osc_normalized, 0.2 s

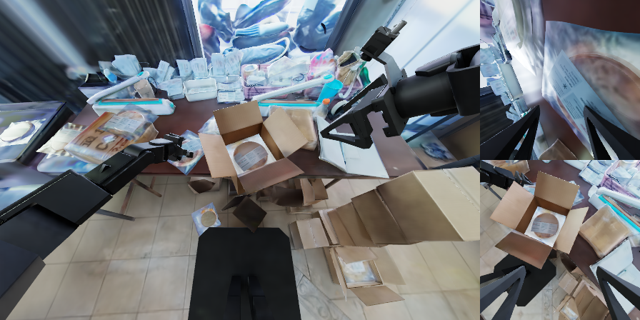R 438 -180 376, 40 42 -82, 72 -69 -1, 100. L 610 296 47, 68 -20 -70, -67 22 -71, 61. Base. Camera 219 23 588, 50 1 -87, 1 -100 0

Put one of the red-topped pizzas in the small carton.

[0.000, 0.000, 0.000, 0.000, 0.000, 0.000, -1.00, -0.085, 0.006, 0.000, 0.000, 0.000, 0.000, -0.23, 0.000, 0.000, 0.000]
